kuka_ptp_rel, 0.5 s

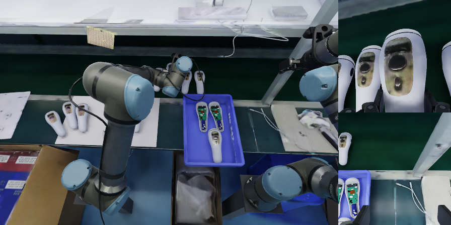R joints -72 -55 -112 -79 84 16, 373 -437 415, 45 1 -90, 1 -100 0, 87. L joints -116 -125 -96 -23 117 -16, 652 47 100, 57 21 -80, 0 -97 -26, 54. Camera -190 11 953, 55 4 -83, 4 -100 -2

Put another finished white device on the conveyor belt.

L: PTP_REL {A1 -0.28, A2 -0.96, A3 -0.43, A4 1.46, A5 0.35, A6 -0.56}
L: GRIP(14.4)
